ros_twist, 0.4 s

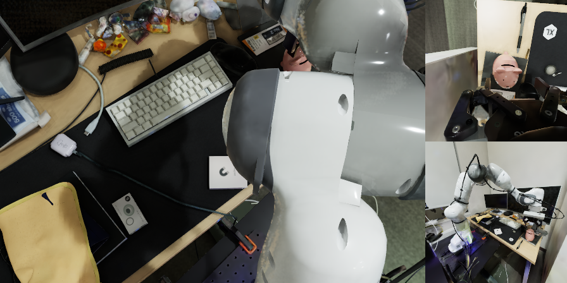R 358 -541 146, -2 1 -100, 6 100 1, 88. Camera 125 12 936, 25 -25 -93, -71 -71 0

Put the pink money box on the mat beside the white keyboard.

twist: {linear: {x: -0.003, y: 0.000, z: -0.005}, angular: {x: -0.02, y: 0.01, z: -0.04}}
gripper: {position: 0.088}
